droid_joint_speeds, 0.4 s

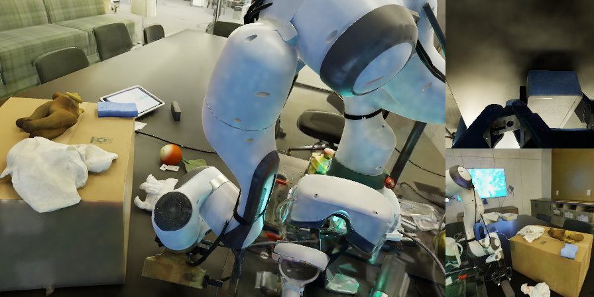R joints 62 56 -24 -132 -19 166 146, 351 126 18, 6 -50 -86, 99 12 -1, 49. Camera 193 678 690, 16 -85 -51, -95 -28 16

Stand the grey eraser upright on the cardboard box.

[0.02, -0.60, -0.17, -0.45, -0.08, -0.02, -0.21, 0.89]
